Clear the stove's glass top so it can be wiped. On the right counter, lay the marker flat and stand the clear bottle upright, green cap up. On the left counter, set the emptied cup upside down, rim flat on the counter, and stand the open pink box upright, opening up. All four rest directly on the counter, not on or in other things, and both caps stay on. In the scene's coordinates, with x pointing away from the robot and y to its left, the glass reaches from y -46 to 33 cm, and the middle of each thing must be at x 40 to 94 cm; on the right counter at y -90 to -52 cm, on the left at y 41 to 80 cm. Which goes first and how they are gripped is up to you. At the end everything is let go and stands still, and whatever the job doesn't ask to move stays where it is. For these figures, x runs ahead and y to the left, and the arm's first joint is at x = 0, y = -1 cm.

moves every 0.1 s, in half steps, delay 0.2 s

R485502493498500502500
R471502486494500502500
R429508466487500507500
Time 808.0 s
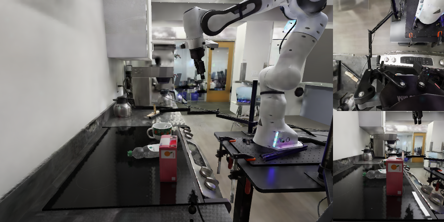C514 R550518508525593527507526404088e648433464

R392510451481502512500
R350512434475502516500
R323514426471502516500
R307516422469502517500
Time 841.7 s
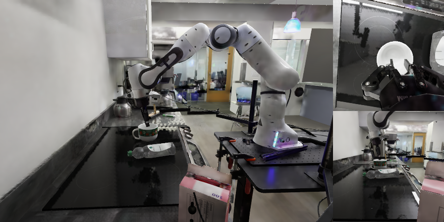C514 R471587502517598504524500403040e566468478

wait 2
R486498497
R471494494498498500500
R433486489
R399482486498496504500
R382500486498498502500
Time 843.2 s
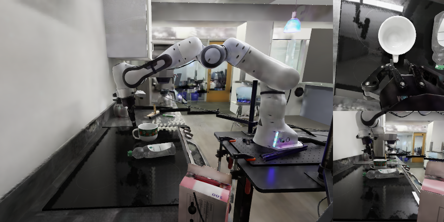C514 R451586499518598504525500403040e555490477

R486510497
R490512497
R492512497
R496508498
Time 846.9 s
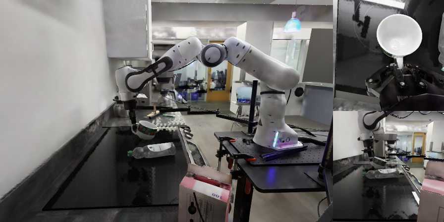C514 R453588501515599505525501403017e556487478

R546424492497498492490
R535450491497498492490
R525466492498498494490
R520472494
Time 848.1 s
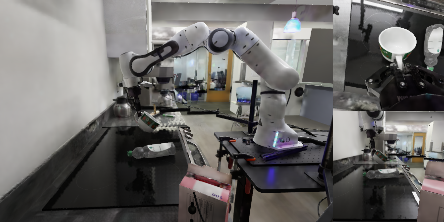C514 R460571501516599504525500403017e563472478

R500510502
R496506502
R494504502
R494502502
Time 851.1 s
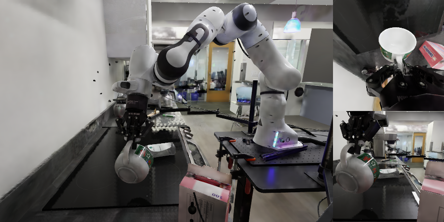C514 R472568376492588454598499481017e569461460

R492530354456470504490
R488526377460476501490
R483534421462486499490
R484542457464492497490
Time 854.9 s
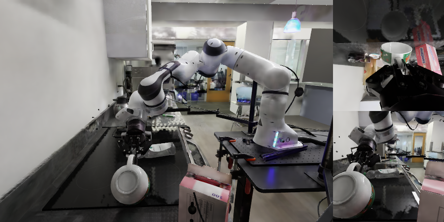C514 R470586390504555417600498503018e558492492

R511598409512494505490
R508602379514494505490
R503594371512498505490
R500588374510498503490
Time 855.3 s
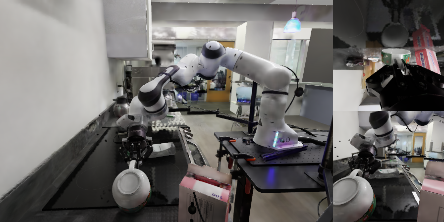C514 R472592385505557418600498505017e557495489

R495580392506500503490
R492572408
R489562435
R488554453
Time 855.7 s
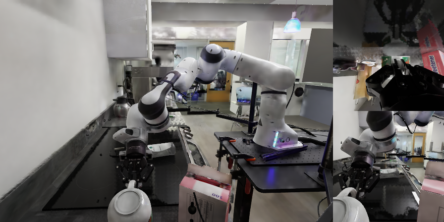C514 R474601364506561421600499506017e552500475

R486544475
R487538489
R488534495
R490532499
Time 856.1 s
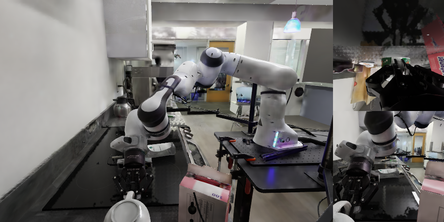C514 R474604359505561421600499506017e551504470

R492530499
R492530499
R492528497
R494522497
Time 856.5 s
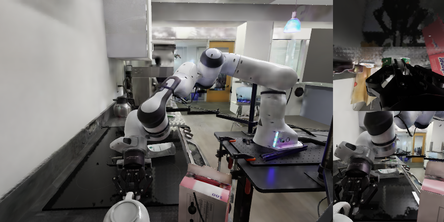C514 R473605359505561421600499506017e551506470

R496512494
R498502496
R500496496
R500494498
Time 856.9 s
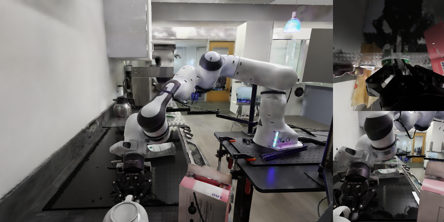C514 R472608359505561421600500506017e551508469

R502494500
R502494500
R502494500
R502494500
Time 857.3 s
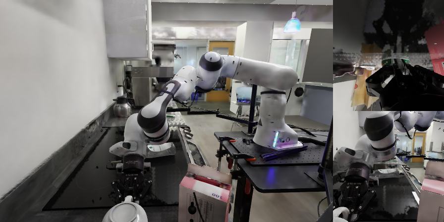C514 R472608358504561421600500505017e551509469

R502494500
R502494500
R502494500
R502494500500500498526
R502494500500500498526
R502494500500500498526
R502494500500498500525
R503488512502498500516
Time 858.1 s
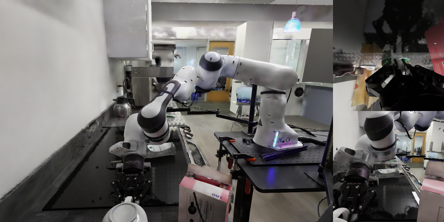C514 R472608358504561421600500505023e551509469

R504480522502498500506
R503446538
R508416551
R515402559
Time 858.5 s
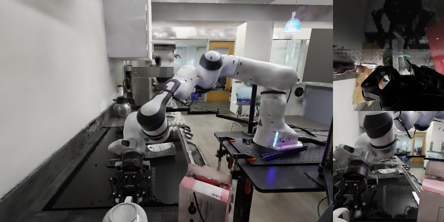C514 R470605358503561421600501504044e551506471

R521402562504496496500
R516424573518502495500
R511446579530510496500
R494460603550520494500
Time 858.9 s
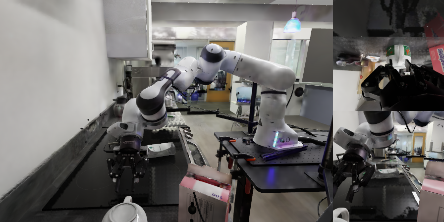C514 R467589366501561421600502503044e553496475

R480468628568530494500
R471472655582542491540
R468468671587552489540
R485476682587564479540
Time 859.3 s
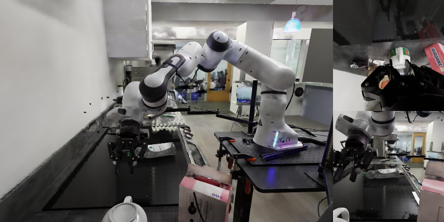C514 R463585381495579438599498490047e558481471

R504488690584576473532
R524510695575586466523
R536530694569594460514
R543544683559592457505
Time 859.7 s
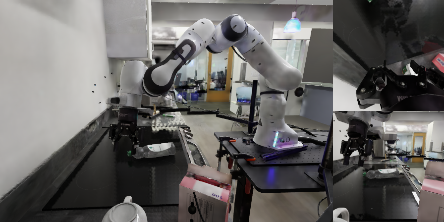C514 R460582404491596474591498460079e565468460

R540550671550590454500
R530550646540580455500
R520552625533572457500
R510554596523558464500
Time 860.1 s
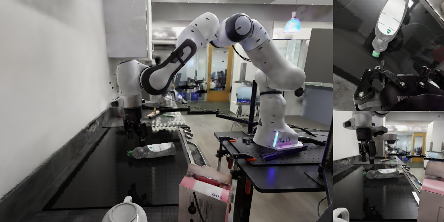C514 R469586435513599506558498418088e565468454

R504554572517548468500
R499548542508534475500
R496540522505524482500
R493530507501514488500
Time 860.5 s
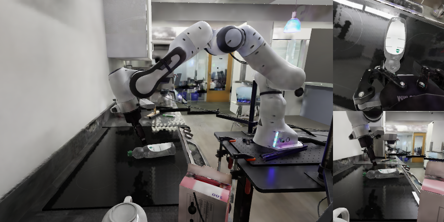C514 R472591448529595512536501407088e560475455

R494520498499508492500
R496512494498504494500
R498510494498502496500
R500508494
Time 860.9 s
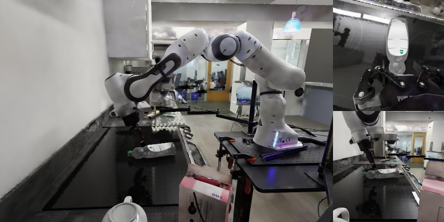C514 R471594451534593512529502404088e557482455

R502510494498502494500
R502510496
R500510498
R498506500
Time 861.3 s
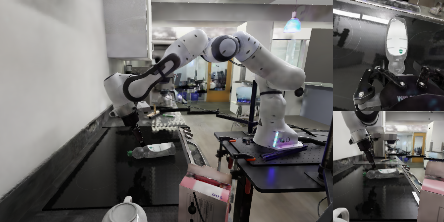C514 R471594450536593511528500404088e556484455

hold
hold
R500496500
hold
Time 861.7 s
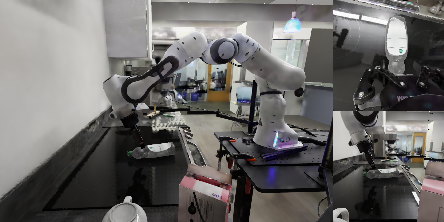C514 R471596450537592510527500404088e556485455

hold
hold
hold
hold
hold
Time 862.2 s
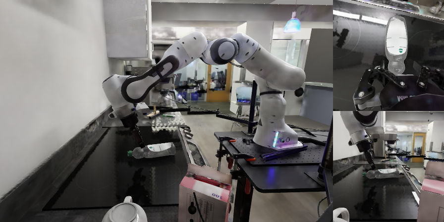C514 R470595450537592511528500404088e556486455

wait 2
R504514500
R504528500
R504558500
R502582500
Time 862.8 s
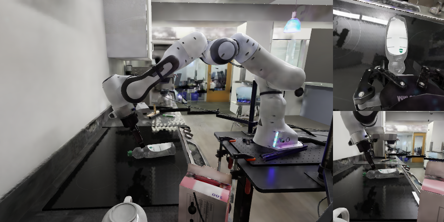C514 R471596450537592511528500404088e555486455

R496582498
R492572499
R488544499
R482522497498500506500
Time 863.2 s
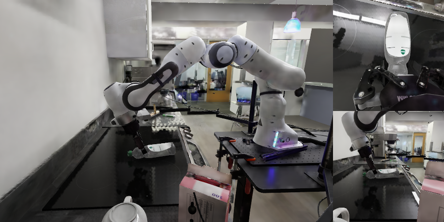C514 R473606450539591511528499404088e554490455

R480508498498500506460
R480504498498500506460
R482504497498500506460
R486506499498500506460
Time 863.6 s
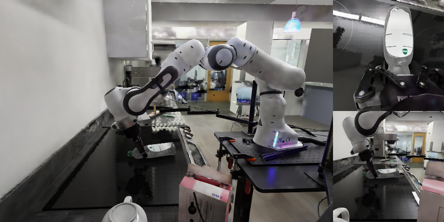C514 R473608450539592511528499404075e554492455

R488508499498500504460
R492508499500500504460
R494498500500500502460
R496486500
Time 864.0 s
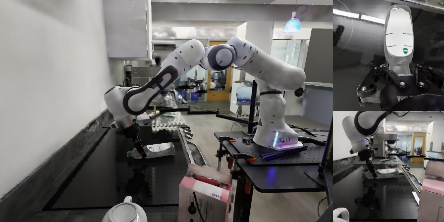C514 R471608450537592511528500404067e554492455

R498458500
R500428500
R504408502
R510396501
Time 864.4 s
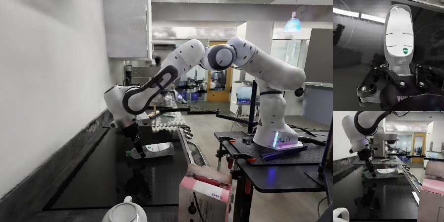C514 R470606450535593510528500404067e554491455

R518408503
R522428502
R526454504500500494490
R528472504500500494490
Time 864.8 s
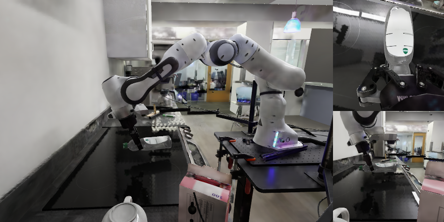C514 R467595450534594510528500404067e555487455

R530480504501500492490
R530482502501500492490
R528482502502500494490
R528480502500500494490
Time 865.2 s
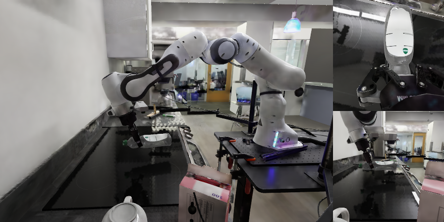C514 R467594450534594510528500404067e556485455

R524482502
R518482501
R512488499
R506496500
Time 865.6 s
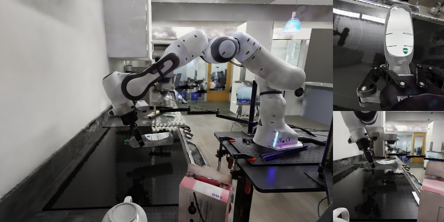C514 R470592450536593510528500404067e556483455

hold
R498506500
R496506500
R494504500
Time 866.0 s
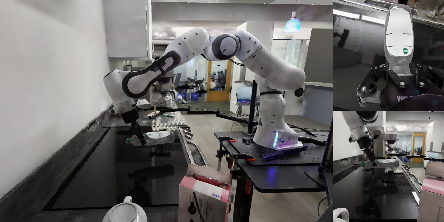C514 R472591450537593510528499404067e557482455

R492504501
R492504501
R492504501
R492504501
R492504501
R497496512
R502488522
R516464553500496504490
R531442582500494504490
R552414614500492506490
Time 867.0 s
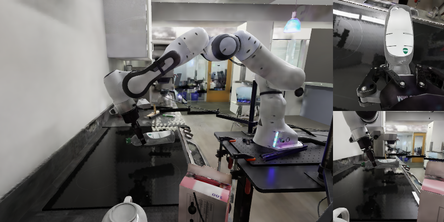C514 R471590452536593510529499404067e558479457

R567394635500492506490
R580384646499490508490
R588384647499490508490
R594388645499488510490
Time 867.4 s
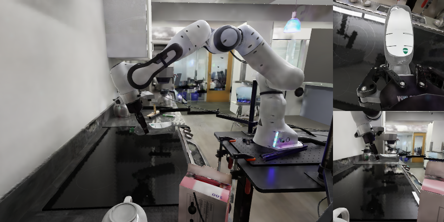C514 R475579471533594510532499405067e564469463

R596392643499488510490
R594396639497486510490
R592398639497486512490
R588400639495486514490
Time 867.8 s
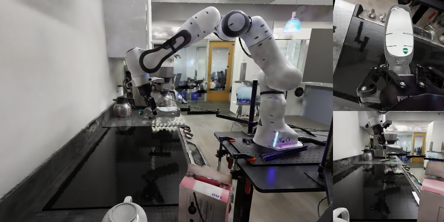C514 R483564491528595510537499407067e575455469

R586402639495486516490
R584406640494486519490
R580410640492486521490
R576418642486488527490
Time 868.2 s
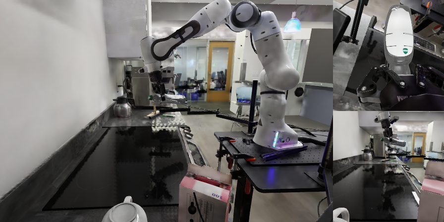C514 R495547517520597509544499410067e590445475

R570424641481488532490
R562438645475490540490
R557448652474492546490
R545470657469496557490
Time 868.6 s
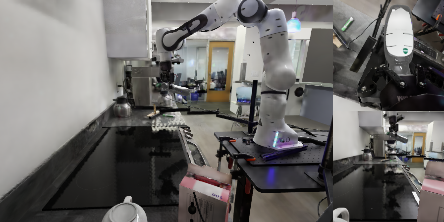C514 R505534541506600503550499413067e600440479

R535486662463498565490
R520514665458504574490
R504536674456506580490
R486570674455510586490
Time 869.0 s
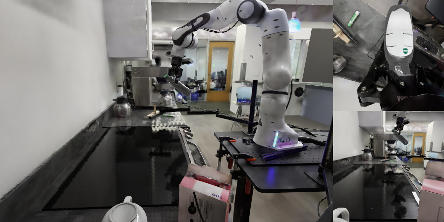C514 R512530562479597486551499414067e605440486

R476596667455512588490
R464620649459512584490
R457632632462512579490
R454632604469508565490
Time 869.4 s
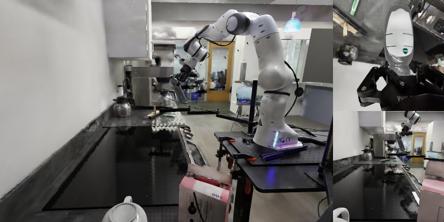C514 R515539586439573469545500411067e603450504

R457628582476506554490
R462610553487502535490
R467594535494500523490
R472560520497498512490
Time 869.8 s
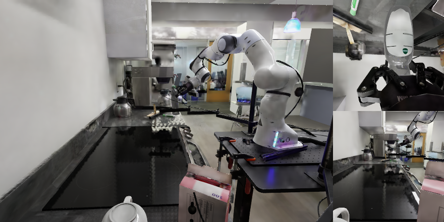C514 R513561600418545464539498408067e601470525

R477534514499498508490
R483508513501498508490
R489498511500500506490
R493498509
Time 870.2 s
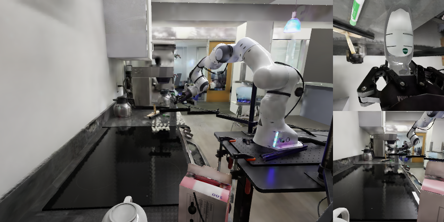C514 R510573602416539464539499408067e600482532

R495498506
R495500506
R495500506
R496500504
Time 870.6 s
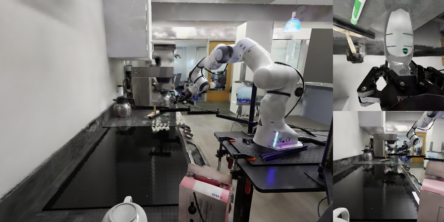C514 R509573603415539464539499408067e600482532

hold
hold
hold
hold
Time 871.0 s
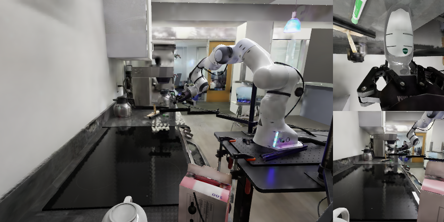C514 R509573603415537464539500408067e600483532

hold
hold
R500498500500500500521
R500498500500500500521
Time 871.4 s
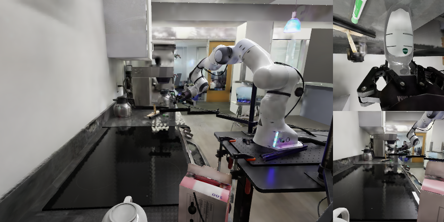C514 R509573603415537464539500408067e600484533

R500498500500500500521
R502500500500500500515
R512494503500500500506
R521488508
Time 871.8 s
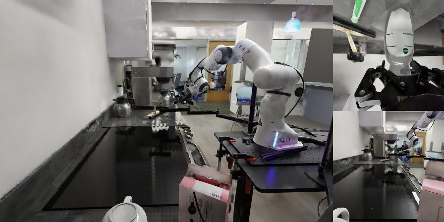C514 R509573604415537464539500408088e600484533

R550470520
R577454530
R597432536
R609416537
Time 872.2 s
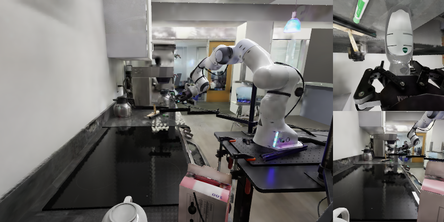C514 R512571605414536464539500408088e602483533

R599418530500498494500
R584426521499498492500
R557448509497498492500
R536466501497498490500
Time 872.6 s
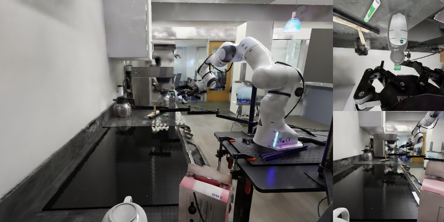C514 R528558613413534465538502408088e609480534

R520486494497498490500
R509496491497498490500
R507500489495498492500
R505500490495498492500
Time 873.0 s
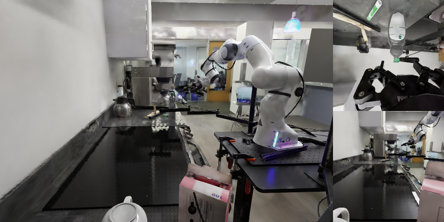C514 R532554615413535465539503408088e611477534

R505500492495498492500
R505498494497500492500
R504496496
R502496496
